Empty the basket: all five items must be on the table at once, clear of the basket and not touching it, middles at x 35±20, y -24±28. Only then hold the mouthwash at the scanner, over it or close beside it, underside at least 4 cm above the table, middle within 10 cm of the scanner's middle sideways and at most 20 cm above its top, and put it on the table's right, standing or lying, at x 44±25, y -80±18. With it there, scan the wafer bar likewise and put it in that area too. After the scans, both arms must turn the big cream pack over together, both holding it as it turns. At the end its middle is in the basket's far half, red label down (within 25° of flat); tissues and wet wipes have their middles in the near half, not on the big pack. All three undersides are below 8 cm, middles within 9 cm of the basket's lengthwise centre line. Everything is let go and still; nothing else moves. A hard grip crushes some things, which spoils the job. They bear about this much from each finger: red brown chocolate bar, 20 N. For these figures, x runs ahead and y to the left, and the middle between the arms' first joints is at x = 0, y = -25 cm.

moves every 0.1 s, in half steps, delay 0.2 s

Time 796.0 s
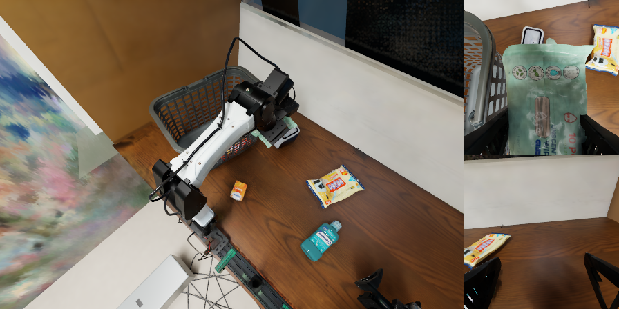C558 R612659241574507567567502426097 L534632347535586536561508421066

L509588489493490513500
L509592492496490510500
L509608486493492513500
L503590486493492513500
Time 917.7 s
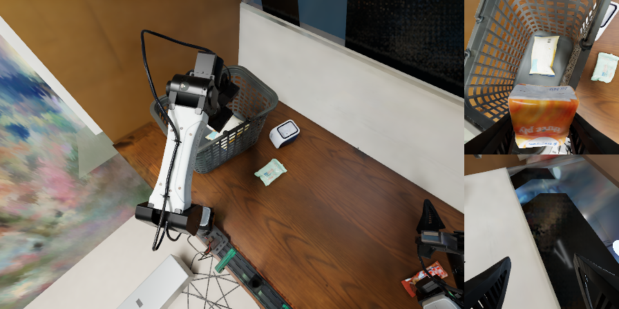C558 R624612284491470595523407473072 L486619354506586551580526447053

L468548550490514513500
L459562556486512514500
L470564543484512512500
L470578535480512511500
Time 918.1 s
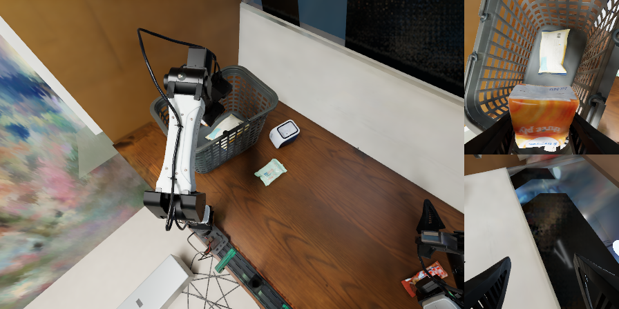C558 R624612284491470595523407473072 L480622362502587549576531443053

L467588532480512511500
L461600538476510512500
L470588529477510511500
L470590526477510511500
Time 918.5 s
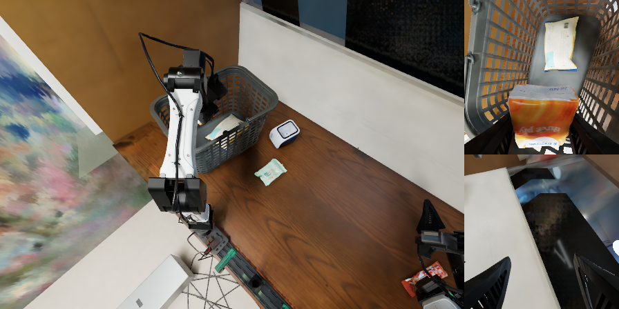C558 R624612284491470595523407473072 L474631367498590544571532438053

L466592525480508511500
L459606526477508514500
L466594516477506511500
L464596515479506512500
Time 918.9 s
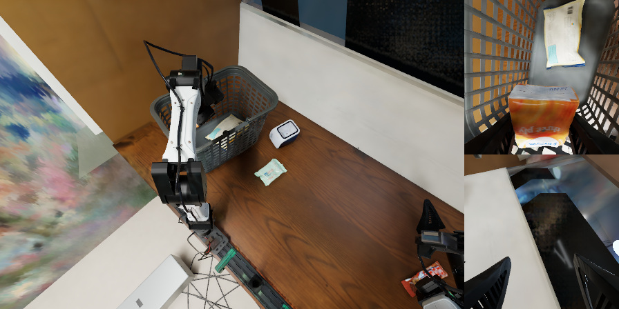C558 R624612284491470595523407473072 L470642373496593537566531431053

L462598518481506512500
L456610518477506514500
L466598508477504511500
L467598507479504510500
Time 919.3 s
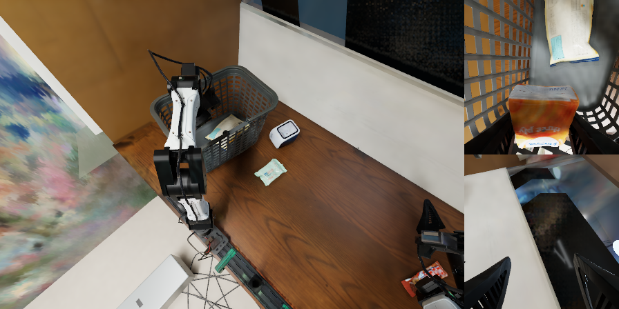C558 R624612284491470595523407473072 L466651376493594534563531428053

L464600509481504510500
L459614509480504511500
L466600499479502510500
L470602495480502508500
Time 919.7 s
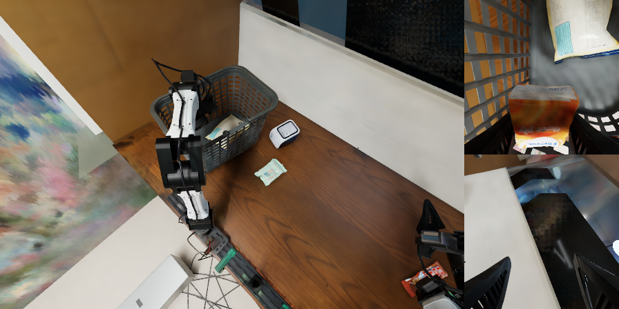C558 R624612284491470595523407473072 L461663380489595529559530425053

L470602501484502507500
L468614498481500507500
L473604490480500505500
L482596484482500504500
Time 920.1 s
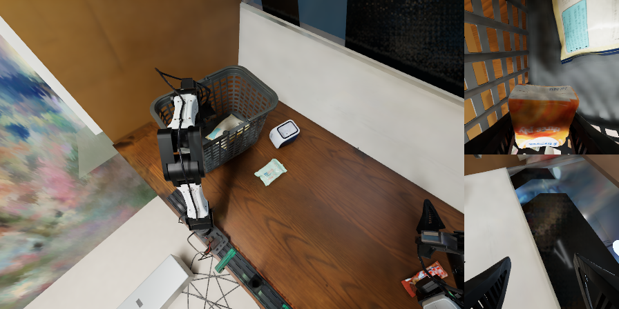C558 R624612284491470595523407473072 L458673384486595528557531424053

L486586483486500503500
L489584480487498501500
L491580476487498501500
L491572476487498501500
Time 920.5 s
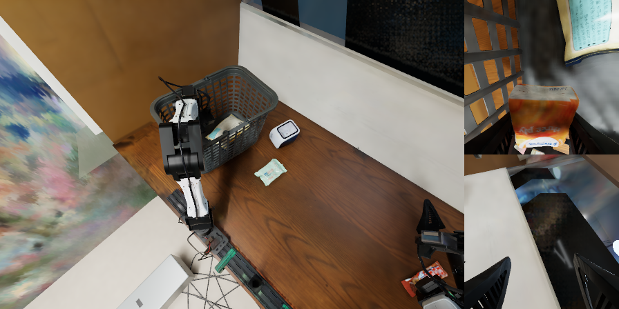C558 R624612284491470595523407473072 L457681385485595526556530423053

L492566477487498501500
L490562479486498500500
L490562479486496500500
L492562480487496501500
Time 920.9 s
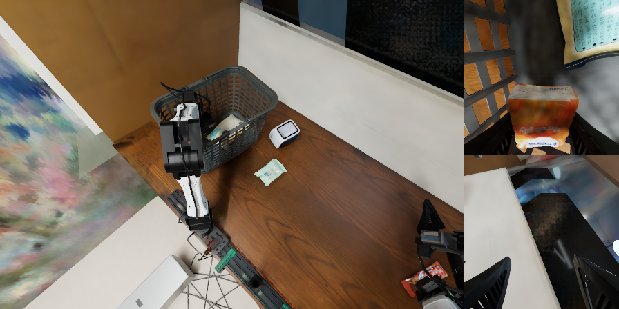C558 R624612284491470595523407473072 L457686385485595526556530423053

L493560479489498500500
L493556476487498501500
L493552476486498500515
L493546476489498500515
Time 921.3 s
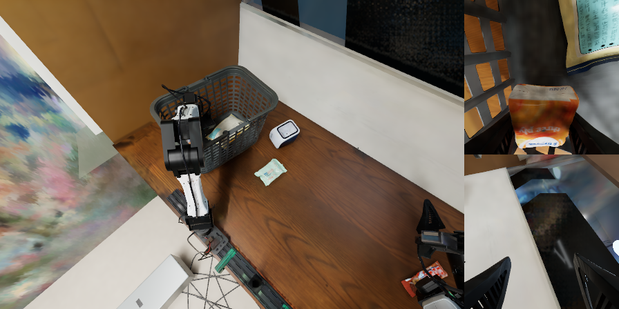C558 R624612284491470595523407473072 L456688385485595526556530423053

L493544476489498500509
L493542476489498500500
L493542476489496500500
L495536480489498500500
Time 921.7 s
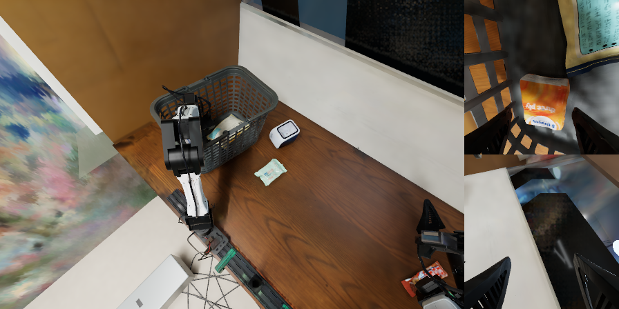C558 R624612284491470595523407473072 L456690385485596525556529422067

L496522487494498500500
L497508494
L500504497
L500500500
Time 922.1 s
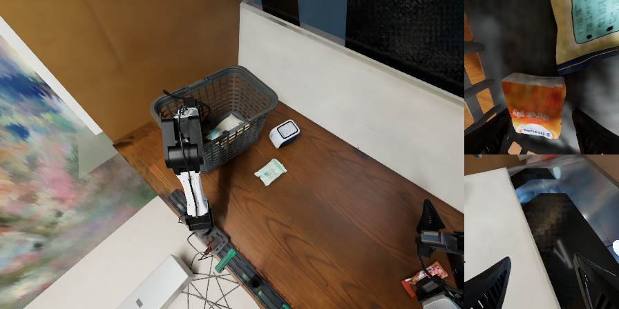C558 R624612284491470595523407473072 L456694382485597521556526422067

hold
L503478503
L507456504
L510416502
L513378510510500502500
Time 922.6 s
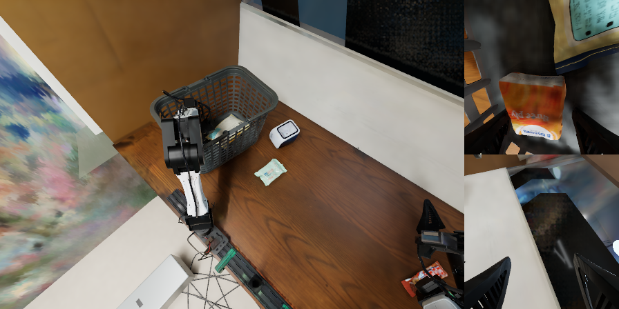C558 R624612284491470595523407473072 L456695380485597517557522421067

L528342520521498499500
L541322522528498498500
L538364525527498496526
L546370519528496492526
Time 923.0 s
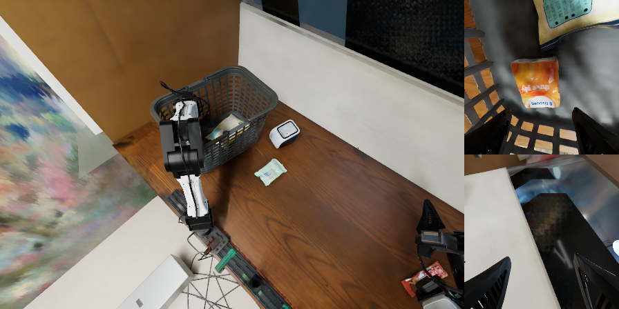C558 R624612284491470595523407473072 L458679377486598515557520420067

L556368507524494488512
L575344506530492482500
L559368515531494484500
L562368510531492481500
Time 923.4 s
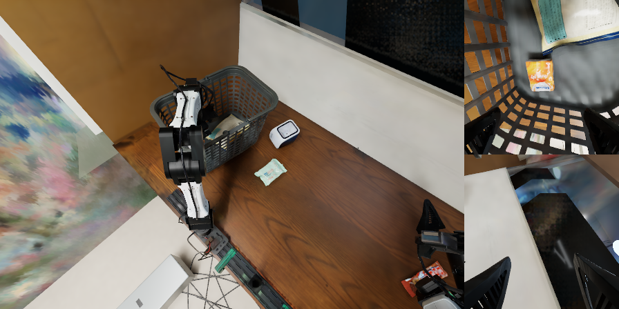C558 R624612284491470595523407473072 L464663377487597519558523422092

L571370496529492478500
L589350494534494475500
L569376497531494478500
L572376488531494478500
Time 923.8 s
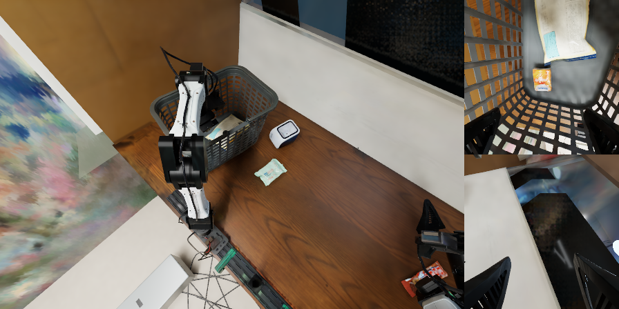C558 R624612284491470595523407473072 L473647377493596529562527426092

L582378476527494476500
L607374461527496476500
L617374448530498474500
L606402442524498479500
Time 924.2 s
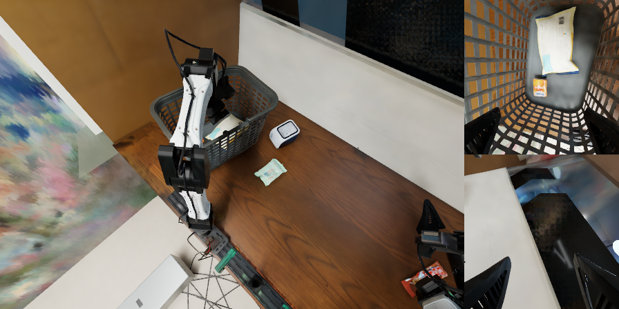C558 R624612284491470595523407473072 L485633375499592538564530429092

L589428442519496482500
L577450445512494486500
L552460458510492490500
L549468458509492492500
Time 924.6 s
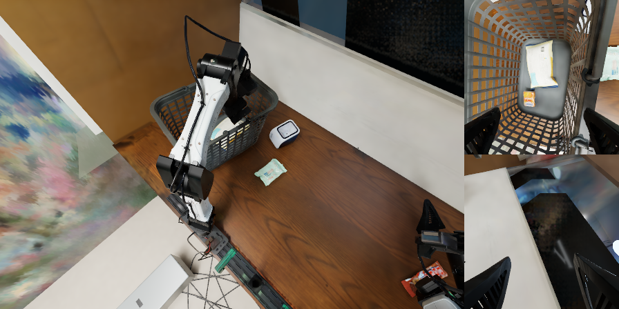C558 R624612284491470595523407473072 L502625367508590543563529428092

L553472451509494492500
L563478442507498493500
L543480450504496493500
L539496451501494496500
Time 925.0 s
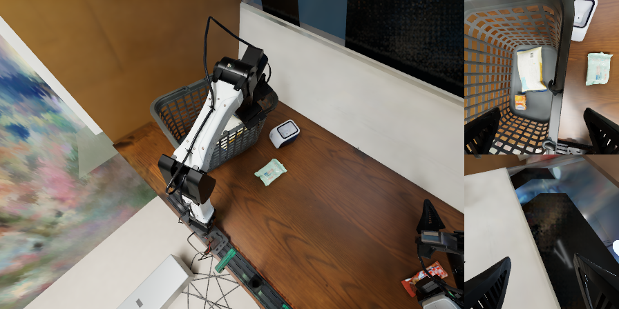C558 R624612284491470595523407473072 L513624361510589544563529428092

L545508451497496497500
L556518443496498499500
L539510457
L536524465493494498500
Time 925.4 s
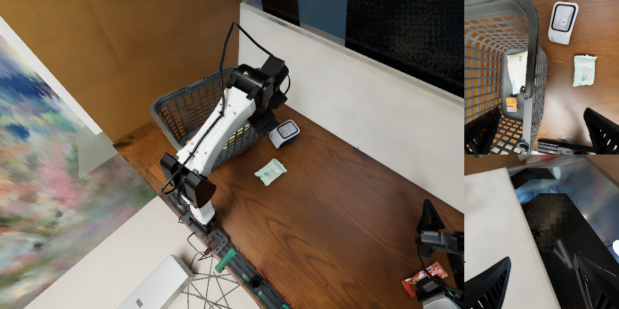C558 R624612284491470595523407473072 L522627354511590542561527426092

L539534468490494501500
L550550465486496503500
L541542474489496503500
L536550482486492503500
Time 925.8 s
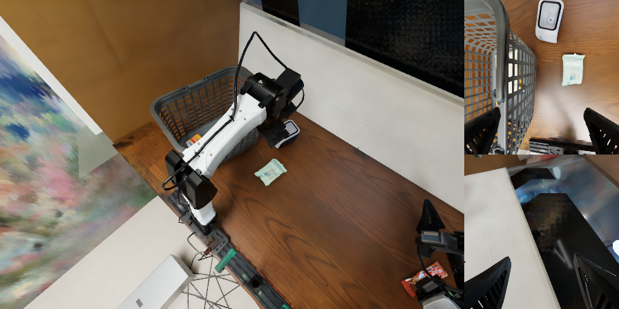C558 R624612284491470595523407473072 L529632348509593537560524424092

L534556486484492501500
L538572485480494502500
L533558485482496501500
L530560485480496500500
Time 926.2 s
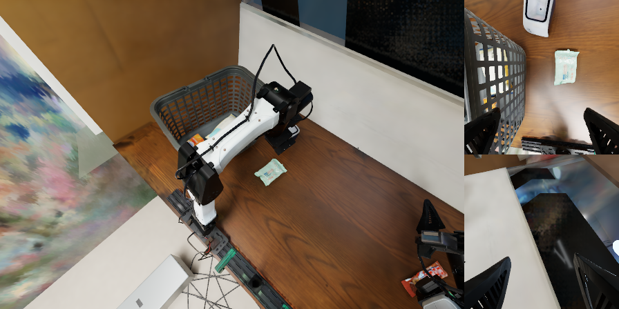C558 R624612284491470595523407473072 L534642347504595530561521424092

L531562486479494498500
L533576485475494500500
L527562485477496500500
L526562486479496498500
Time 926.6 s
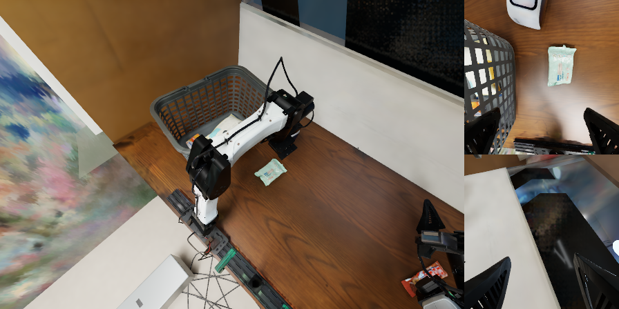C558 R624612284491470595523407473072 L538655347500598519562515423092

L526564489480494497500
L527578491477494500500
L520564489479494501500
L517564492482494498500
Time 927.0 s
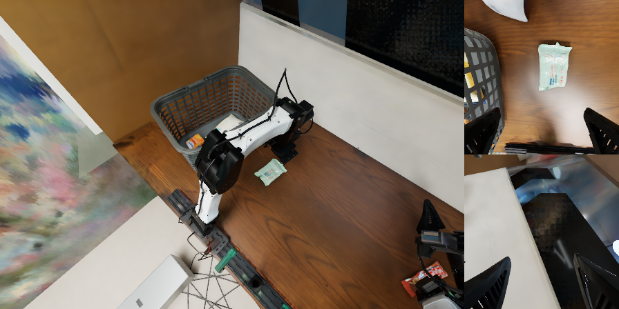C558 R624612284491470595523407473072 L541665347499599511563509423092

L517564495485494495500
L516570493486494497500
L510564490484494498500
L507552490489496500500
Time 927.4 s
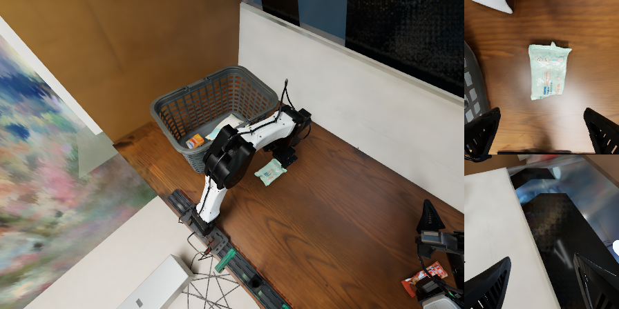C558 R624612284491470595523407473072 L543677347498600504564504423092

L506540492492496497500
L504534493494496497500
L503528492494496497500
L504524493496496499500
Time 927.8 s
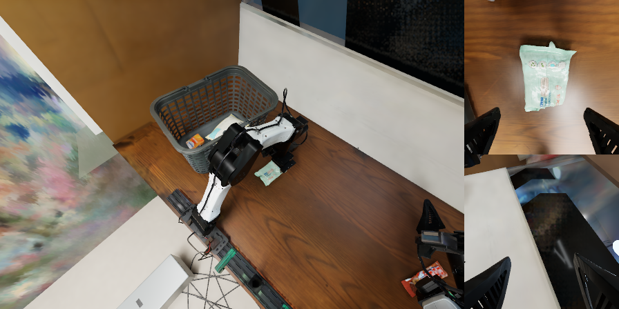C558 R624612284491470595523407473072 L544685347498600501564502423092

L504520493
L504520493
L503520492
L503520492
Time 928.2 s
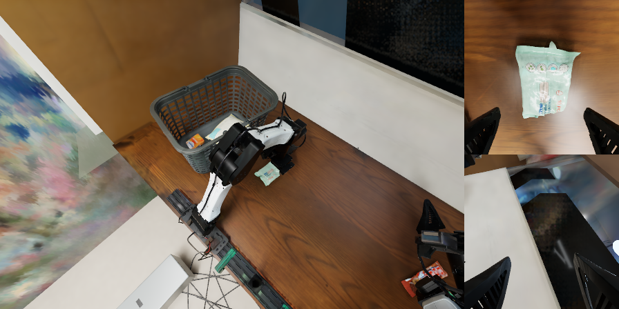C558 R624612284491470595523407473072 L544688347498600501564502424092

L504514493
L504508493
L504504493
L506502494
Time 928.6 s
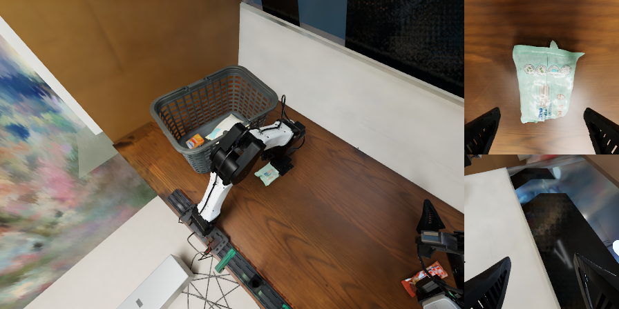C558 R624612284491470595523407473072 L544691346497600500565502424092

L506502494
L506502494
L504502496
L504502496
L503500497
hold
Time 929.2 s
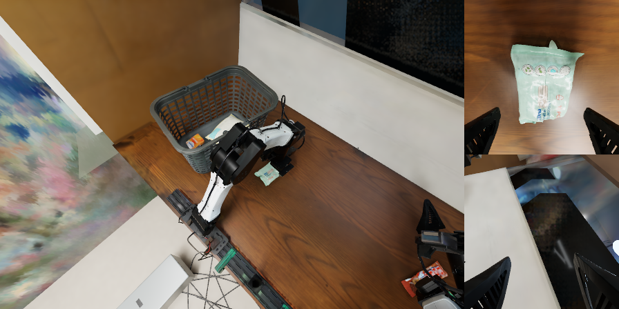C558 R624612284491470595523407473072 L544691346498600499566501424092

hold
hold
L499526499
L497550497
L494560494
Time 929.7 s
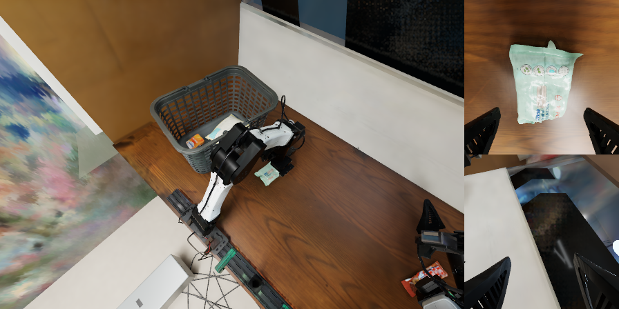C558 R624612284491470595523407473072 L545693346500600500566500425092

L493554493
L497532497
L500518500
L500506500500500500495
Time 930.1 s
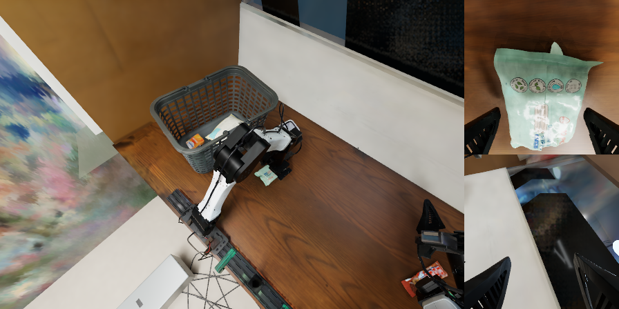C558 R624612284491470595523407473072 L544701346498600499566500425092

L501504499500500500495
L500502497500500500492
L499502499500500500492
L499502499500500500492
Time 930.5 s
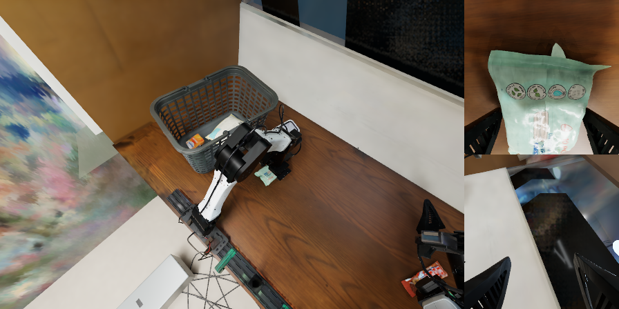C558 R624612284491470595523407473072 L544702346499600499566500425086

L499500499500500500492
L500500500500500500492
L500500500500500500492
L500500500500500500492
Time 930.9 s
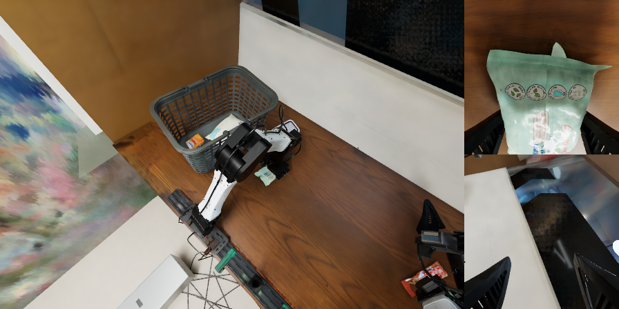C558 R624612284491470595523407473072 L544702346499600499566500425074

L500500500500500500492
L500500500500500500492
L500500500500500500492
L500500500500500500495
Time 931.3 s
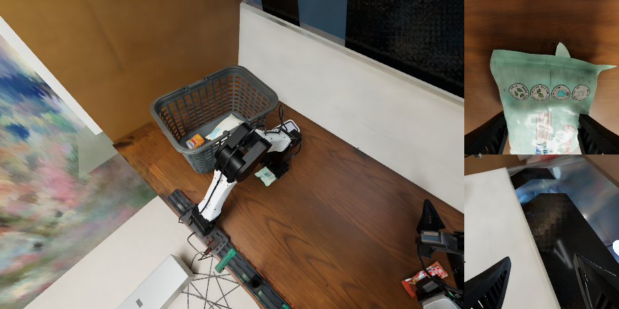C558 R624612284491470595523407473072 L544702346499600499566500425068

L500500500500500500492
L500500500500500500495
L500500500500500500495
L506482503500500500506
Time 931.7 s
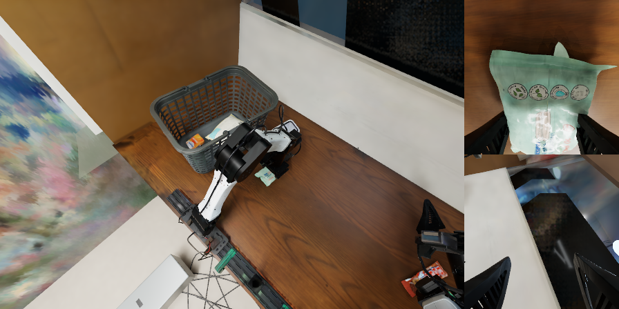C558 R624612284491470595523407473072 L544702346499600499566500425066

L511464509
L514424512
L522388520506500494500
L524406522507500490500
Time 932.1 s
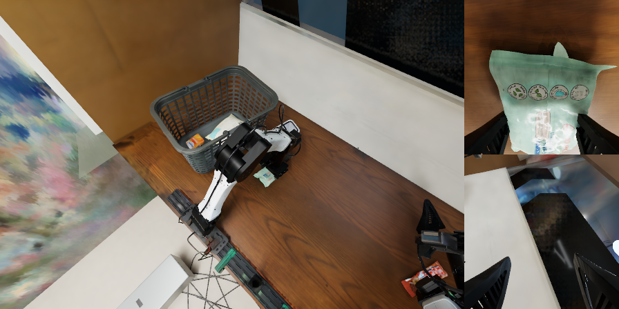C558 R624612284491470595523407473072 L543699345495600496566500425066

L525430523510500487500
L520450517510500487500
L517456514510500490500
L517456514510500490500
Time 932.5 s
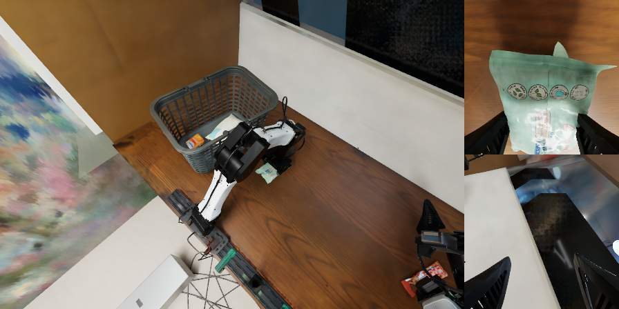C558 R624612284491470595523407473072 L544693345495600495566500425066

L517456514510500490500
L514460514509500492500
L508472509506500494500
L503490503
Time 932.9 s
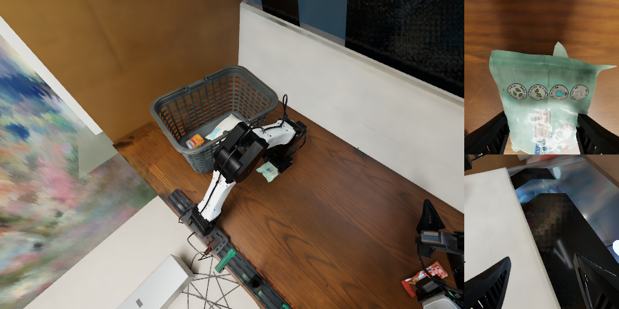C558 R624612284491470595523407473072 L546689347498600498566500425066

hold
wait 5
L499456499506494494500
L497410497512488489500
L500366500519484479500
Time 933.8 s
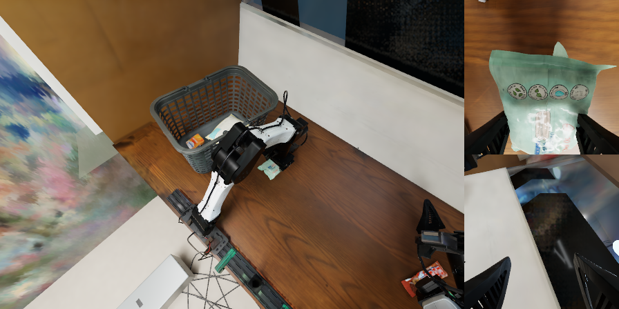C558 R624612284491470595523407473072 L545687347498600498567500425066

L504344507524480474500
L496348507524476474500
L487362507523474475500
L477370511522470476500
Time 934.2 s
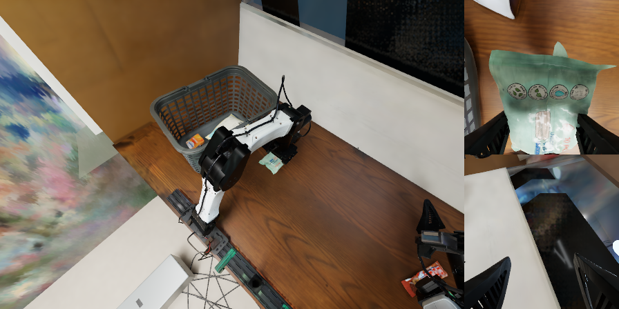C558 R624612284491470595523407473072 L545663346510599509573498432066

L469368514523468475500
L454370528524462474500
L443372536524460476500
L428384547523456478500
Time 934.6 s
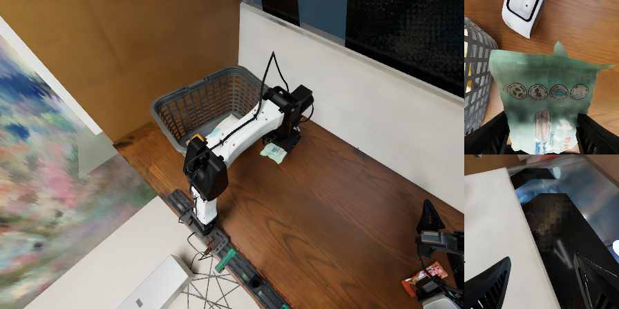C558 R624612284491470595523407473072 L541641346522595522582494442066

L420394555522456479500
L406412561519454482500
L397422563517454483500
L403446558512458486500
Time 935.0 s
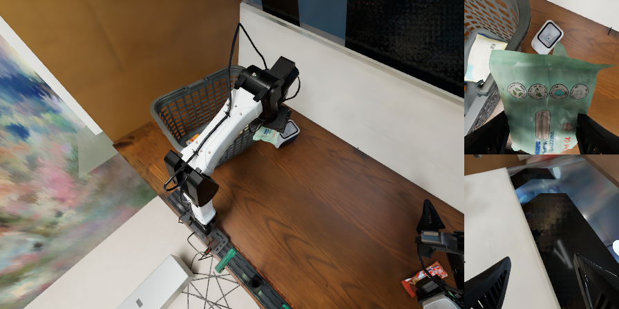C558 R624612284491470595523407473072 L528621354527588539592488462066

L414464552507464490500
L424480545503468492500
L451490533501480496500
L451502533497480494500
